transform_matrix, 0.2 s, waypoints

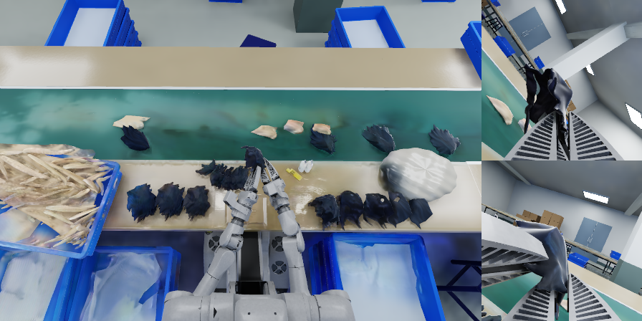R 610 -64 205, 95 32 -2, 30 -88 38, 17. L 554 -30 236, 93 -36 10, -27 -47 84, 15. Camera 53 55 1360, 44 -1 -90, -1 -100 1
right matrix: -0.101 0.300 0.949 0.610 0.365 -0.876 0.316 -0.064 0.925 0.379 -0.021 0.205; gripper: 0.017
left matrix: 0.253 -0.270 0.929 0.554 0.809 -0.468 -0.356 -0.030 0.531 0.842 0.100 0.236; gripper: 0.015

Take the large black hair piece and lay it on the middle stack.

right matrix: -0.102 0.300 0.949 0.610 0.366 -0.876 0.316 -0.064 0.925 0.379 -0.021 0.205; gripper: 0.040
left matrix: 0.254 -0.270 0.929 0.554 0.810 -0.466 -0.357 -0.031 0.529 0.843 0.101 0.236; gripper: 0.000
